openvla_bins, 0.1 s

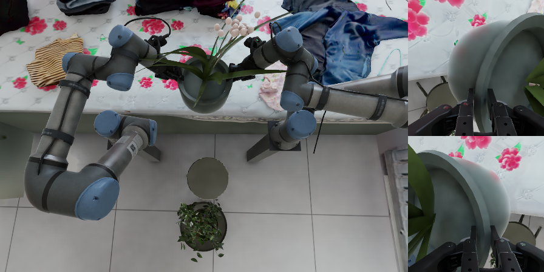R 114 -244 941, -53 20 83, 85 13 51, 20. L -105 -248 940, 53 21 82, 85 -13 -52, 20. Camera 1126, 1 -24 -97

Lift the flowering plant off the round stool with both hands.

128 124 129 128 128 128 0 128 124 129 128 128 128 1
